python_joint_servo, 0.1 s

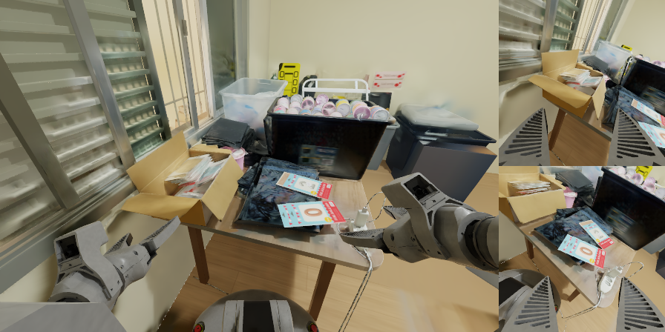R joints -139 -61 65 -168 114 -63 -55, 107 -254 288, 75 4 -66, 34 -88 33, 119. L joints 166 45 -19 -160 -53 -8 36, 118 265 261, 94 1 -35, 13 -94 31, 119. Base. Camera -237 24 649, 86 0 -50, 0 -100 0
right.servo_j([-2.432, -1.058, 1.134, -2.933, 1.993, -1.094, -0.952])
right.gripper.move(0.119)
left.servo_j([2.903, 0.787, -0.325, -2.800, -0.924, -0.132, 0.636])
left.gripper.move(0.119)
base.move(0.000, 0.000, 0.000)

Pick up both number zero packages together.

base.move(0.010, 0.001, 0.000)
